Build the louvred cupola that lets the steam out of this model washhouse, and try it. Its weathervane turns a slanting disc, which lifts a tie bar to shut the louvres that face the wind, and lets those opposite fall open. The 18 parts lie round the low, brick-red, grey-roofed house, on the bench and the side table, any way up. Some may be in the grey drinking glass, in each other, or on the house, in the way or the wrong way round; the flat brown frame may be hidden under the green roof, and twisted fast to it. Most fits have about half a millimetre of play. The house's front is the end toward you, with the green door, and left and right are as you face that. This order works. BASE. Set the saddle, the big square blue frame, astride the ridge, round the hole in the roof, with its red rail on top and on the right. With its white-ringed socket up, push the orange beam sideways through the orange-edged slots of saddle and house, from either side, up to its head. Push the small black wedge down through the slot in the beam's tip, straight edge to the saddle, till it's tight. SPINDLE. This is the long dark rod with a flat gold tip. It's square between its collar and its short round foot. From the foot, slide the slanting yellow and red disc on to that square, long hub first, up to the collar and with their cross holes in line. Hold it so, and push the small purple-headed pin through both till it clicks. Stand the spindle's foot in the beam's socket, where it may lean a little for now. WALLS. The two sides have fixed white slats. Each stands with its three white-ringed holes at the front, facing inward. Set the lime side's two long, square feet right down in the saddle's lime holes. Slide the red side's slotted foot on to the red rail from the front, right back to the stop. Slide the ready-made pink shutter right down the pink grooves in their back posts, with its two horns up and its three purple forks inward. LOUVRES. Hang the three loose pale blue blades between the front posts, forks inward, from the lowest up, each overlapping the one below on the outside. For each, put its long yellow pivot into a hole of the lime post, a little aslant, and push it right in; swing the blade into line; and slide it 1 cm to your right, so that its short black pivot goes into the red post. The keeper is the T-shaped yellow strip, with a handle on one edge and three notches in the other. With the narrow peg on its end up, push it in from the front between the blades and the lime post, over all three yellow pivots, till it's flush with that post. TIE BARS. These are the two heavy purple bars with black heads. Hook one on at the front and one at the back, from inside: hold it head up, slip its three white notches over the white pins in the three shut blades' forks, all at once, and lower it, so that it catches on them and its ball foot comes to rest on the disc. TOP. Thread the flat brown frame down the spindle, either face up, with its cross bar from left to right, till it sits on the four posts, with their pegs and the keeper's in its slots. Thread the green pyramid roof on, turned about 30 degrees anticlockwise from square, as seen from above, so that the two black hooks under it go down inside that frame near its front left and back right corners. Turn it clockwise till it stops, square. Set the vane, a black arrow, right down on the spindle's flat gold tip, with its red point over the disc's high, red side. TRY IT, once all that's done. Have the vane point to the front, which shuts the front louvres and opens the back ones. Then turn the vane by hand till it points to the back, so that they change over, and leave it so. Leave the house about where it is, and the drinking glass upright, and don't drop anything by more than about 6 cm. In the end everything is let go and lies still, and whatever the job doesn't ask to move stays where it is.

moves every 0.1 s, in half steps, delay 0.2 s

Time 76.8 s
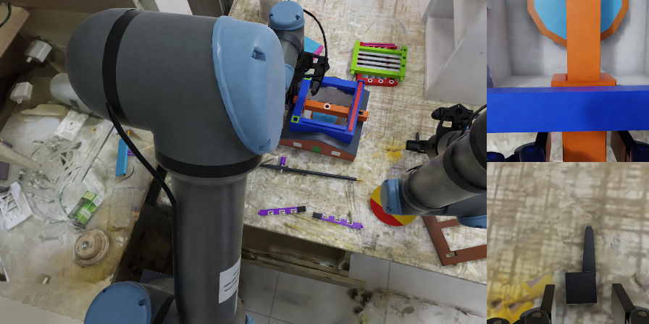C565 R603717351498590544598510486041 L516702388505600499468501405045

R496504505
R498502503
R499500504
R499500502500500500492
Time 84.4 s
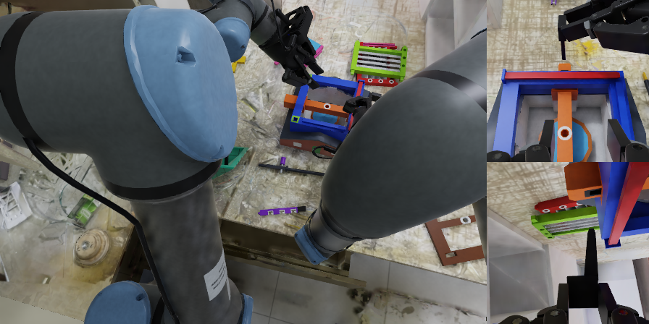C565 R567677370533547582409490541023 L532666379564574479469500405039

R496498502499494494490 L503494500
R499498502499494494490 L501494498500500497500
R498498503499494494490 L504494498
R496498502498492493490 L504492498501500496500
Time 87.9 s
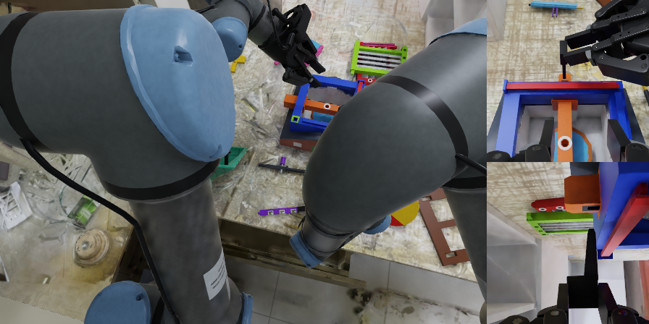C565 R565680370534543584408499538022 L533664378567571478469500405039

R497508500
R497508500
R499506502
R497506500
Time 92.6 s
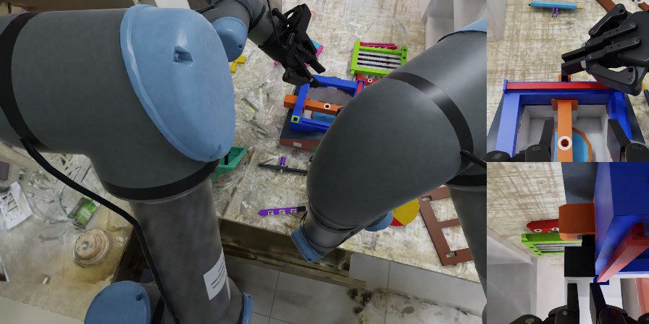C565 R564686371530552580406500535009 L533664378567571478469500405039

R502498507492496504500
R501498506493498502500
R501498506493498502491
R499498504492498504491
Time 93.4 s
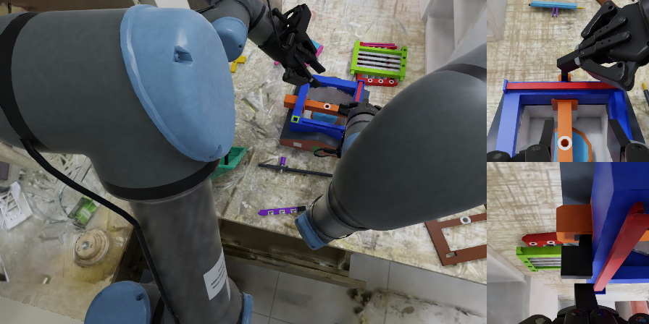C565 R564686373525561575405500532001 L533664378567571478469500405039

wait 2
R502500501
R500504500
R500504500
R500506500
hold
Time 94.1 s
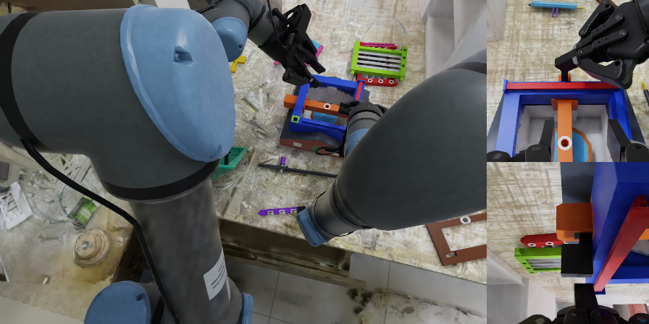C565 R564687373525562575405499532001 L533664378567571478469500405039

R500504500
R500504500
R500506500
R500504500
R500504500
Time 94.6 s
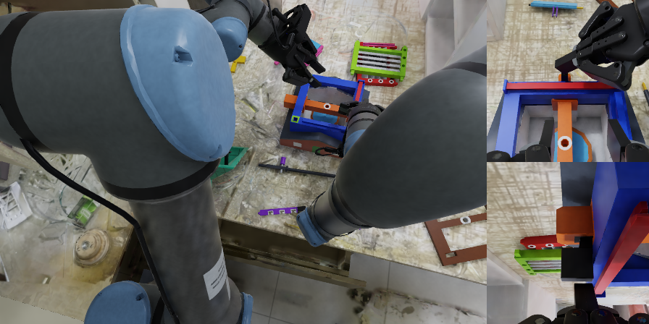C565 R564687373525562575405499532001 L533664378567571478469500405039

R500504500
R500504500
R500504500
R500504500
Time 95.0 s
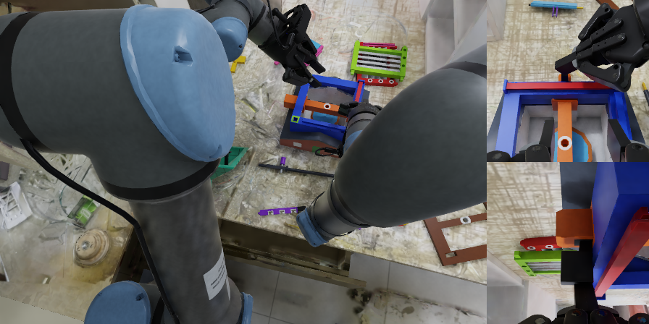C565 R564688373525562575405499532001 L533664378567571478469500405039

R501506498
R501506498
R501506498
R501506498
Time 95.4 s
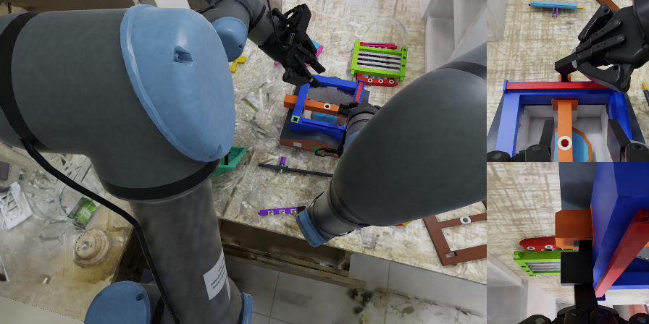C565 R564688373524561575405499532001 L533664378567571478469500405039

R500508497
R500508497
R500508497
R500506497
R500506497
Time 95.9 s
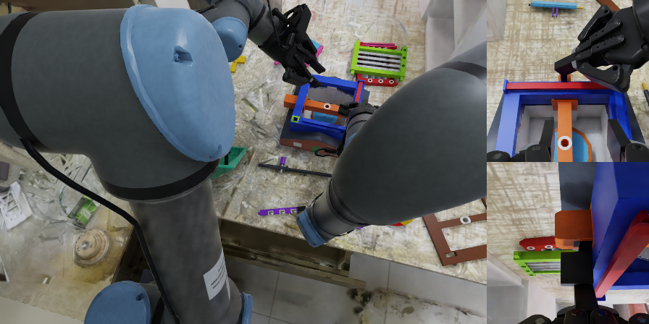C565 R564688373524561575405499532001 L533664378567571478469500405039

R500506497
R500506497
R500506497
R500506497
R501500496 L503508510498498506500
R499494494 L505514519497494510500
R499486494 L510520526494490513500
R497488498 L508516516495492509500
R497488498500500503500 L508516516494492508500
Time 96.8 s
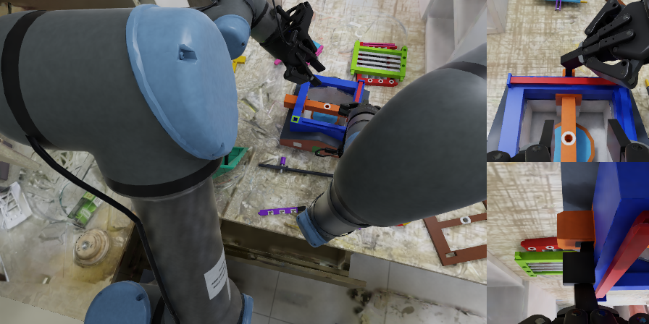C565 R564687373525562575405499532001 L533666381564574480472497404039

R497488498501502506500 L508518519495492509500
R495482496499502507500 L510522526494490511500
R498482496499500507500 L508522525496490512500
R498482496499500507500 L508522525496488512500
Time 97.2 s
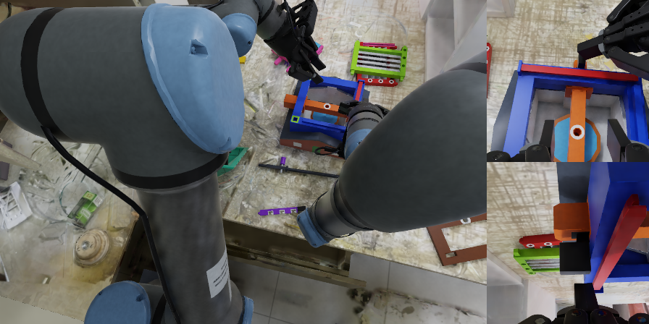C565 R563685373523562575405497532001 L535669385561577481478493403039

R498484496498500509514 L510522523496488512500
R494484495497502513507 L511522524494488511500
R494484495498500516507 L510522526494488511500
R494484495498500516495 L510522526496488512500
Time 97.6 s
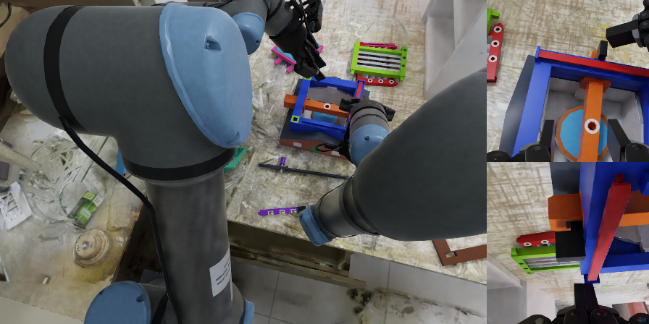C565 R563682372520564574406492532013 L536672389557581483486489402039

R495484496497500513500 L510520526496488512500
R497490498498500509500 L509514515497492508500
R497490498498500509506 L508514516498492506500
R497488495497500513506 L509518517499490507500
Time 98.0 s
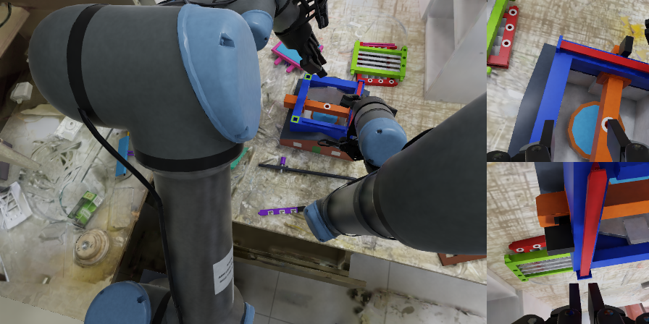C565 R561679371514567573407484533008 L537675394552584485495486401039

R495484493498502516506 L511522524497488510500
R494484495498502516500 L513520526497488510500
R494484495498502516500 L513520526497488510500
R497488498498500512500 L509516515499492507500
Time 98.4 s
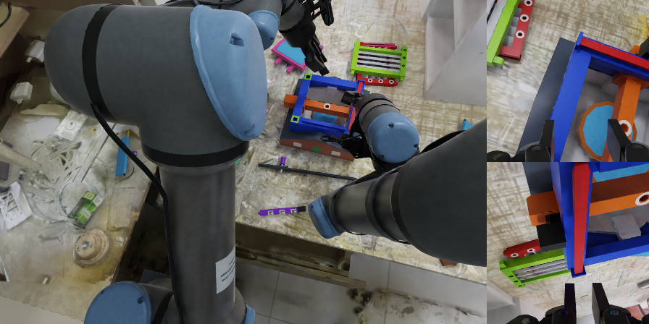C565 R560677371509569572409476533014 L539677398549586488502485401039

R497488498498500512506 L509516515499490507500
R495490496498500512506 L511516519499488507500
R494484495498500516506 L514520524498484509500
R494484495498500516500 L513520526498486509500
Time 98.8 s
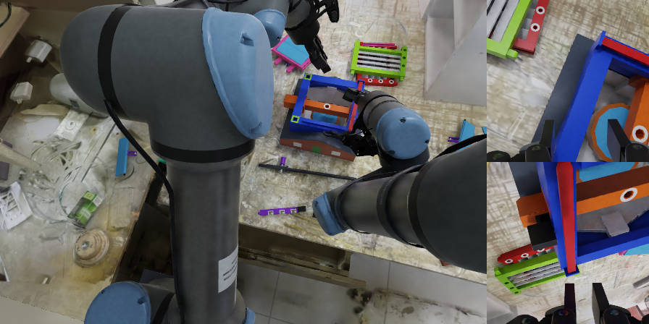C565 R560675370503570571411469534019 L540680402545589491510485402039

R494484495496500515500 L511520524498486509500
R494484495496502515506 L514520524499486507500
R492482497496502517506 L514520524499484507500
R492482497498502519505 L516520525499484507500
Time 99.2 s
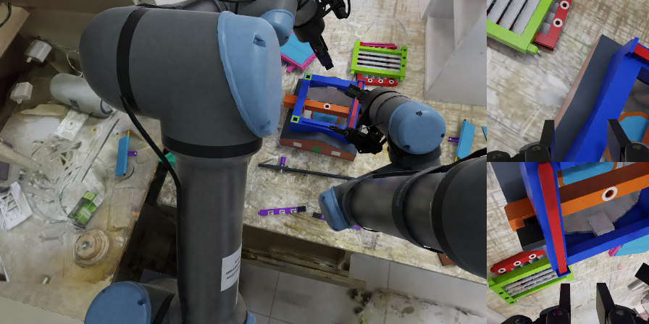C565 R558672369496572570414462535020 L542683406541591494520485403039

R492482497496500517500 L516518525501484508500
R492484497498500516500 L515518522501486508500
R494482498498500516506 L515518522501486506500
R492484497498500516506 L515518522501484506500
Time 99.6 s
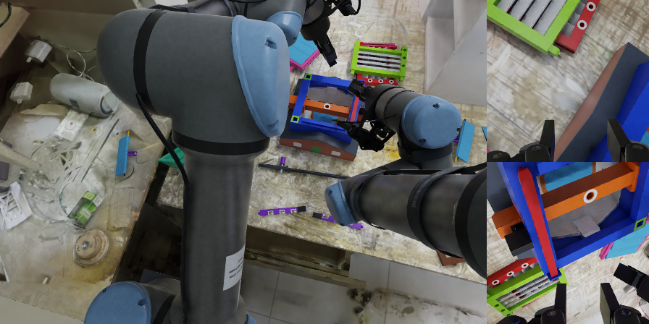C565 R557669369488572568420453536025 L545685411537593499530487406039

R495480496498500516506 L517518524501484506500
R494482495496500517500 L517518524502484507500
R494482498498502516500 L515518522501486506500
R492484497498502516500 L515518520501484506500
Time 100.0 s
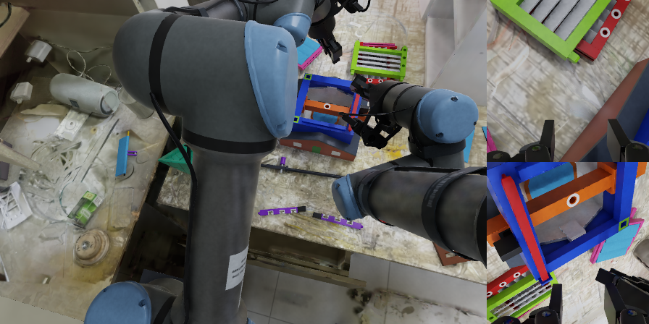C565 R556666368481572567425445537031 L547688416533594503540489409039

R492482497498502516500 L517516521502484504500
R492480497498500519500 L518518522503482505500
R492480497498500519500 L518518525503482505500
R495484496499500514500 L515516520502486504500
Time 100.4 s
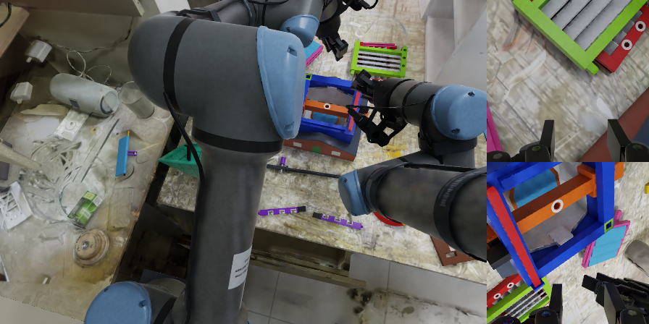C565 R554663367474570566431438539031 L550690420530595508550492414039

R494482498499500514505 L516514518500486503500
R492482497498500516505 L518516519503484502500
R492480497495502519505 L521518522503480502500
R492480497495502519500 L520518523505480504500
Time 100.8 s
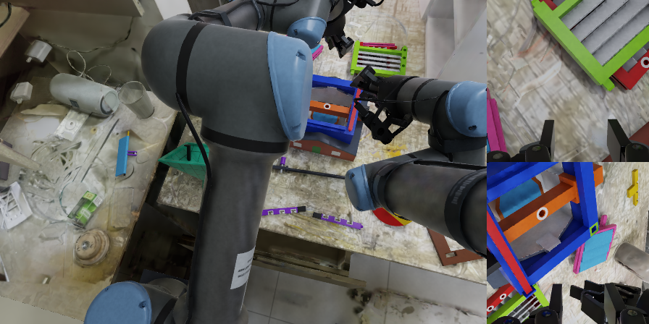C565 R553660367467568565438432539036 L553692424527596512558494419039

R494484498497500513500 L515512517503486502500
R494484498499500514500 L516514515503486502500
R492482497498500516500 L518514517504484501500
R492478497497502520500 L522518520504480501500
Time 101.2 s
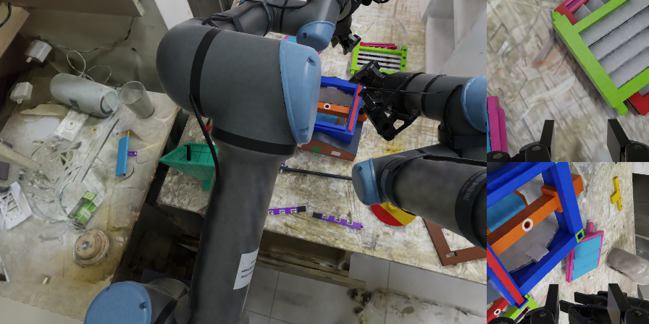C565 R552657366460566563445427541036 L555694428523596518567497426039

R491480495497500520500 L522516520504480501500
R494480495498500519500 L522516520504480501500
R495484496499500514500 L524516522504478501500
R495488496498502512500 L524516522506478499500
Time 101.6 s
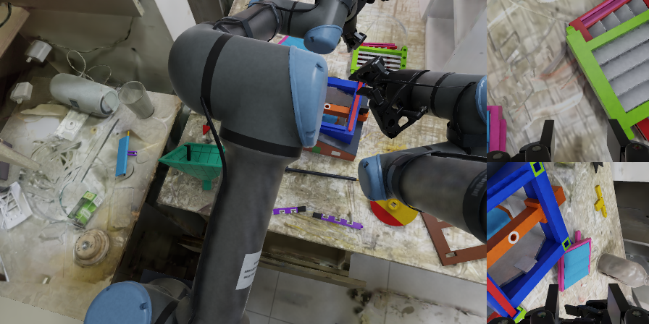C565 R550654365452562562455422543036 L559696432520595524576500435039

R496490499497502510500 L522514517506480499500
R497494500498500506500 L520514516506482499500
L520512513506482499500
L520512513506482499500
